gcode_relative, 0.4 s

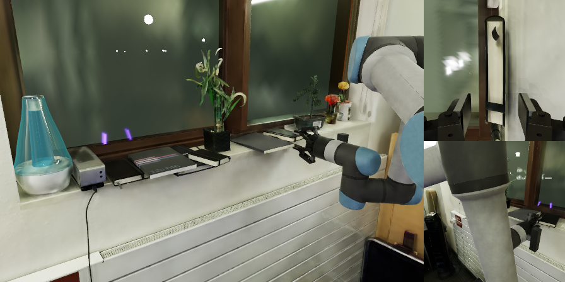R 680 -258 12, 100 -9 -1, -1 1 -100, 42. Camera -20 620 312, 79 -56 -27, -58 -82 0

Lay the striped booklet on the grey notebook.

G91 G1 X-8.5 Y1.5 Z7.7 A0.0 B0.0 C0.0 S84.7
